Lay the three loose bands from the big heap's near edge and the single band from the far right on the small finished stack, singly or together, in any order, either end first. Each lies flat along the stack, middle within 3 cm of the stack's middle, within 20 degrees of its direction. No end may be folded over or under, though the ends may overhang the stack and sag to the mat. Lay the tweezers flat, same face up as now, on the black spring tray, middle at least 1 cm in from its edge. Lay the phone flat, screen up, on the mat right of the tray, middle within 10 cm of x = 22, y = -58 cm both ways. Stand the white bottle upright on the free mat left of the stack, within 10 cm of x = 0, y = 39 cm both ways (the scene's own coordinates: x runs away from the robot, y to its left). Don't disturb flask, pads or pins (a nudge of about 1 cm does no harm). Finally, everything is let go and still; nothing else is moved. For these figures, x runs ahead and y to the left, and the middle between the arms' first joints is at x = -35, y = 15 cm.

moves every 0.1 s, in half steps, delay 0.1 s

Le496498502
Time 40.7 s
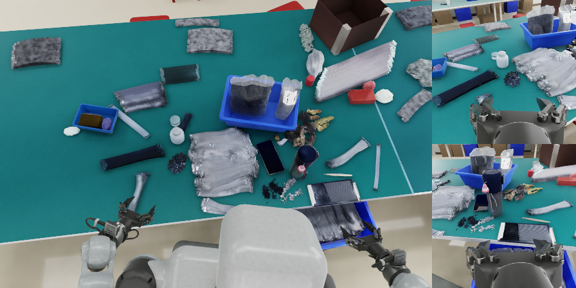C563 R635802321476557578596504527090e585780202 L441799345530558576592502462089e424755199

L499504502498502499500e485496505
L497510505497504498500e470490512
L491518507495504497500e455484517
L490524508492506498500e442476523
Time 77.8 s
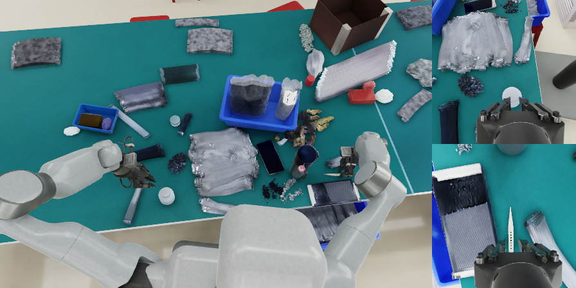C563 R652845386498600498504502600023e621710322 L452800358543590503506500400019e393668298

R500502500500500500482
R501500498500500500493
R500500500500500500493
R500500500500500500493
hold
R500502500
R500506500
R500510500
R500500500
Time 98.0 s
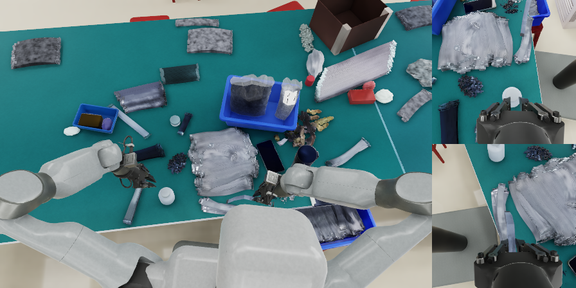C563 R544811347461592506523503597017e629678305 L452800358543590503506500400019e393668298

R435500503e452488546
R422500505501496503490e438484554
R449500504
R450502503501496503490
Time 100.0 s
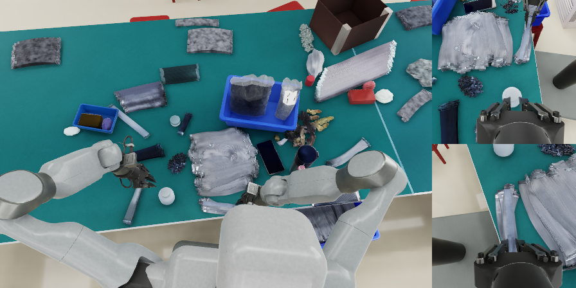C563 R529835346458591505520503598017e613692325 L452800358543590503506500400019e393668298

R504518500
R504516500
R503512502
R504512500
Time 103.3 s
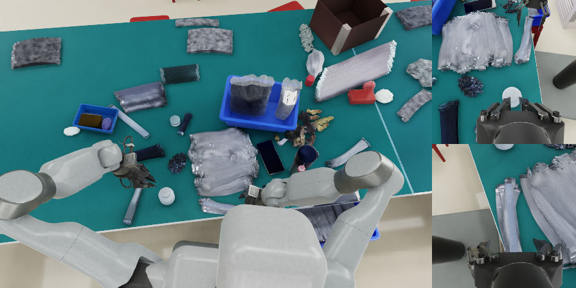C563 R531837345458591505520503598089e613693325 L452800358543590503506500400019e393668298

R512444538500512500500
R518468548499524497500
R521484554499534495500
R523494563497536493500
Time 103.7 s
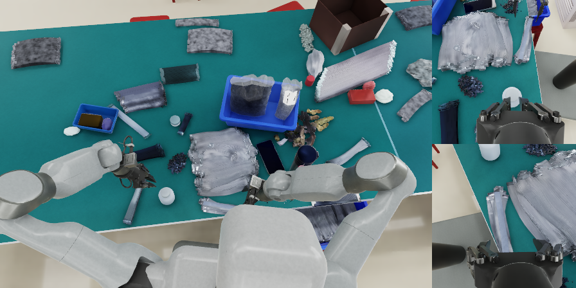C563 R533828351461592509532505594089e615687322 L452800358543590503506500400019e393668298

R524496565496536495500
R525496568498538496500
R526498566497538493500
R526498566497536493500e475492515
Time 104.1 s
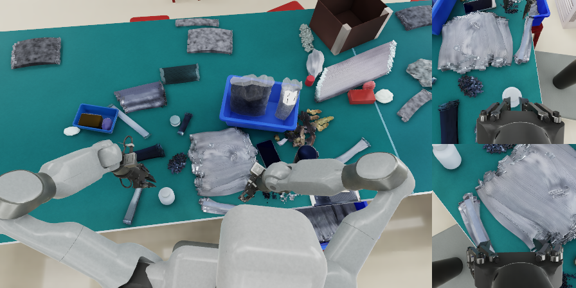C563 R538828363468593515557506582089e615688322 L452800358543590503506500400019e393668298

R523496567499536495500e466488517
R527496568497536493500
R530498567495534492500
R526498566497536493500
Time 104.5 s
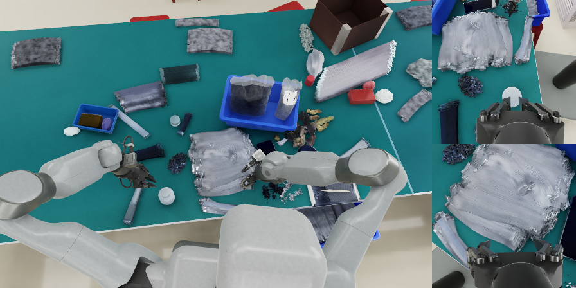C563 R544827375476595519577506563089e610687325 L452800358543590503506500400019e393668298

R524500561497536493500e457492521
R524502554497536493500e454490522
R533504554499534490500
R539510556499522495500
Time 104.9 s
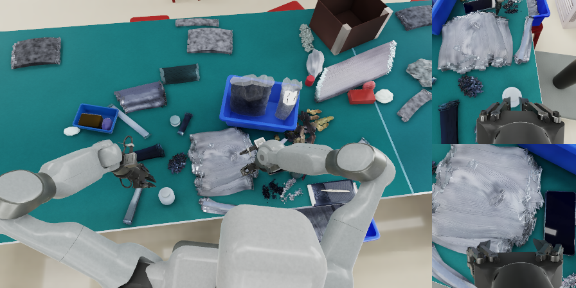C563 R549828386486597521592505540089e604687328 L452800358543590503506500400019e393668298

R543516556499510497500
R544516554501506498500
R549524546e485512510
R555530544e484514511
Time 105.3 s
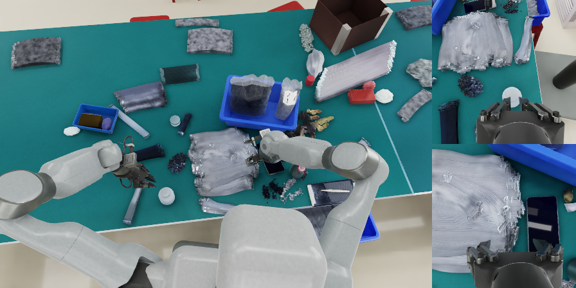C563 R556830396489597521594504533089e602691330 L452800358543590503506500400019e393668298

R560528543
R544520528
R535518523
R533518522e489510507
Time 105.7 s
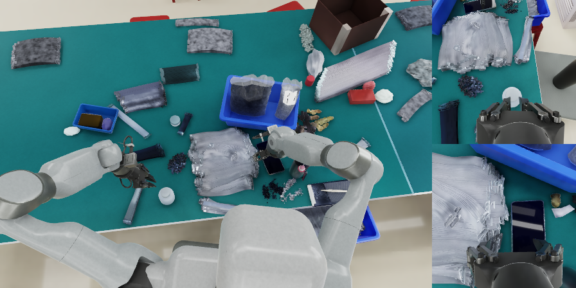C563 R564835403489597522594503533089e600694332 L452800358543590503506500400019e393668298

R536516522e484508507
R529512517
R521510515
R519510511
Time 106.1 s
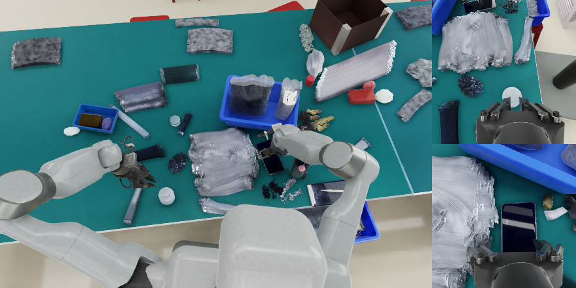C563 R569838406489597522595503532089e599696333 L452800358543590503506500400019e393668298

R516508508
R515506506
R515506506e485498505
R514506508e484498507
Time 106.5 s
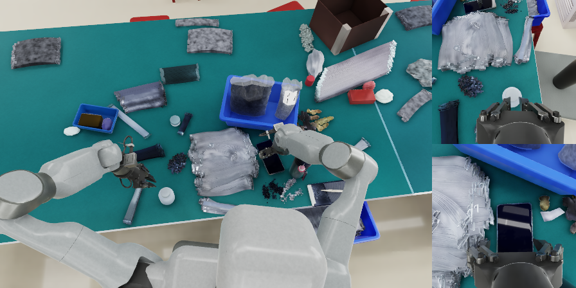C563 R571839407489597522595504532089e598697333 L452800358543590503506500400019e393668298

R515502509
R511500509
R510502503
R506502501
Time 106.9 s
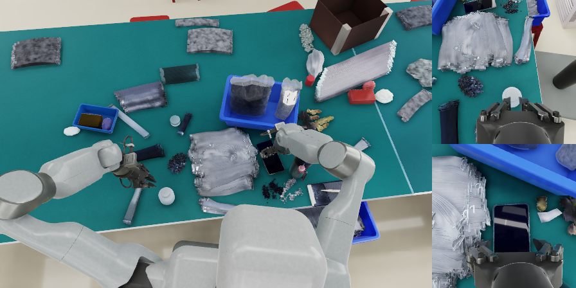C563 R573840408489597522595503532089e597697334 L452800358543590503506500400019e393668298

R503500502
R505500503
hold
hold
hold
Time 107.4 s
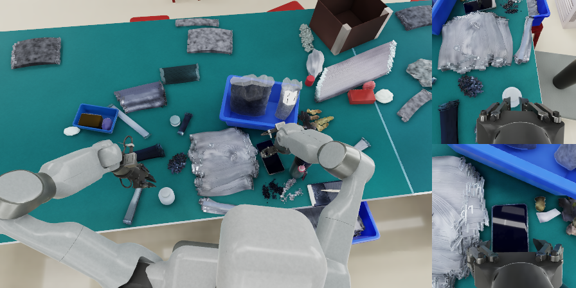C563 R574840409490597522595503532089e597697334 L452800358543590503506500400019e393668298

hold
R499504497
R500506493498502499500
R499508490
R498508492
R497510493
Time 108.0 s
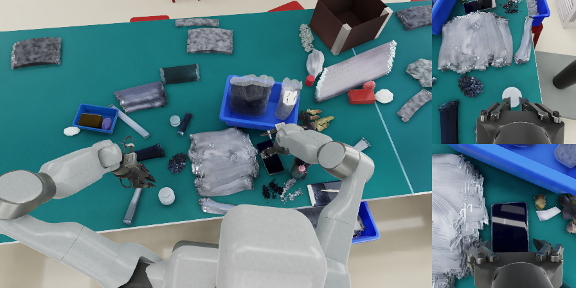C563 R574841408490597521595503531089e596698334 L452800358543590503506500400019e393668298

R498510496
R499512497
R500508500
R499508502
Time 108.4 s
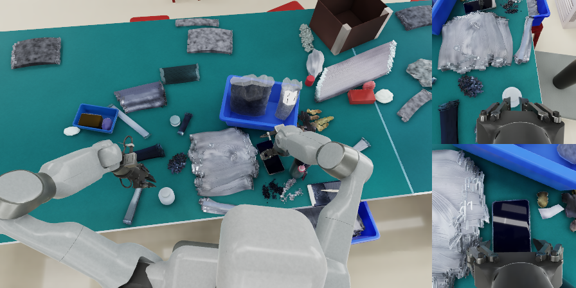C563 R573843407490597521595503531089e596699335 L452800358543590503506500400019e393668298

R499510502
R499512502
R500508500
R499508502
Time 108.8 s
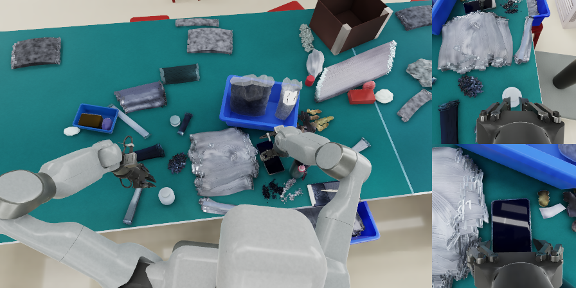C563 R573845407490597521595503531089e596700335 L452800358543590503506500400019e393668298

R499510502e491504504
R500508500
R500506500
R499508502
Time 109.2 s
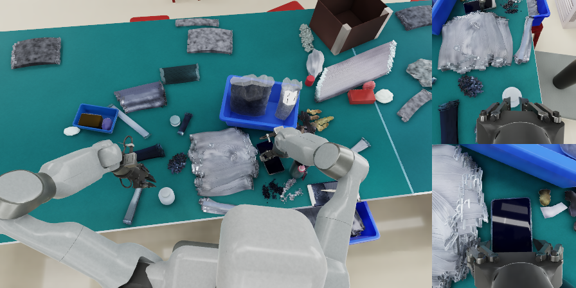C563 R573846407490597521595503531089e595701335 L452800358543590503506500400019e393668298

R499510502
R498512499
R500500500
R500500500
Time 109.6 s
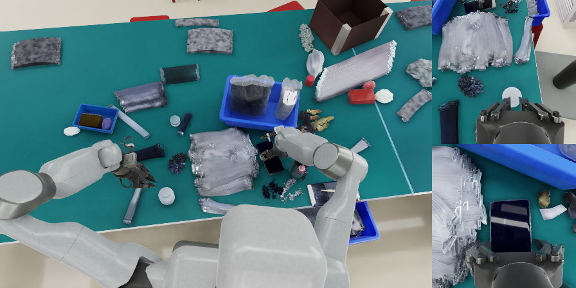C563 R574847408490597522595503531090e594702336 L452800358543590503506500400019e393668298

hold
hold
hold
hold
R500502500500500500470
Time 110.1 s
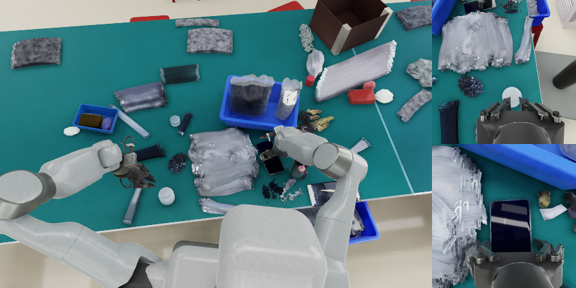C563 R574847408490597521595503531090e594702336 L452800358543590503506500400019e393668298

R500500500500500500470
R502500497500500500478
R502500497500500500480
R502498497500500500480
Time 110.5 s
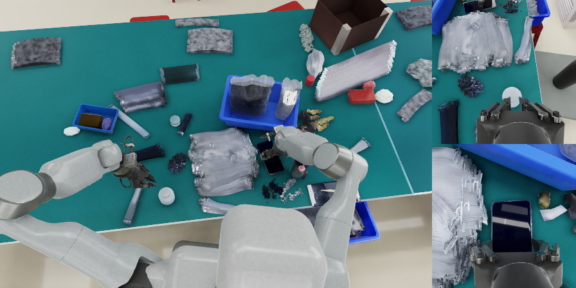C563 R573846408490597521595503532081e594702336 L452800358543590503506500400019e393668298

R502500497500500500480
hold
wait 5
R491472495
R480446490
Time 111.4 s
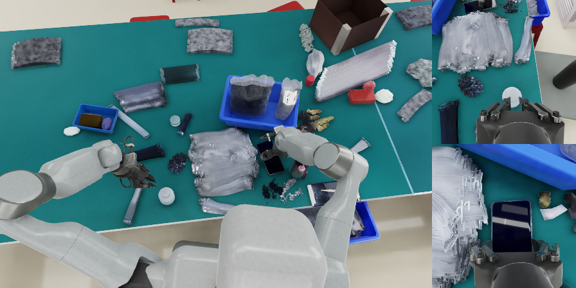C563 R573846407490597521595503532081e595700335 L452800358543590503506500400019e393668298

R466424494503502502490
R460418493
R451408473508504502490
R447400459510506503490
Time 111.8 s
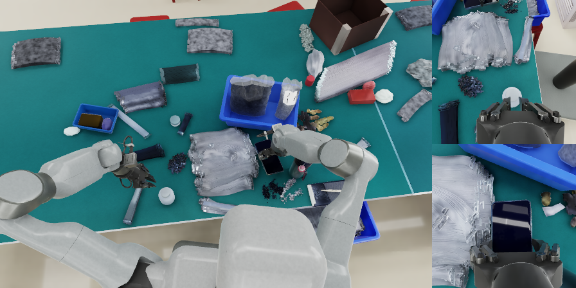C563 R568833403491597522596502530081e596689332 L452800358543590503506500400019e393668298

R448390458509506505490
R460384469511506504490
R478376489508494502490e534426443
R493372500503480502490e530430441
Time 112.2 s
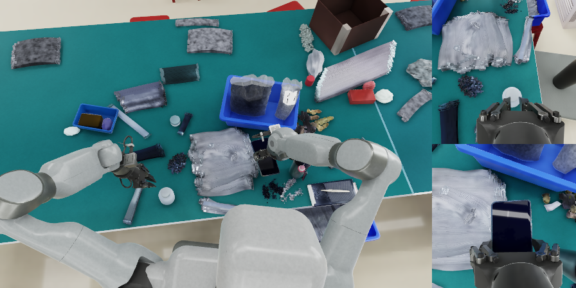C563 R561813394491596526596502527081e600672324 L452800358543590503506500400019e393668298

R507368523505478503490
R517370526503480502490
R541382525503484502490e502436443
R560388524506484501490e501438440
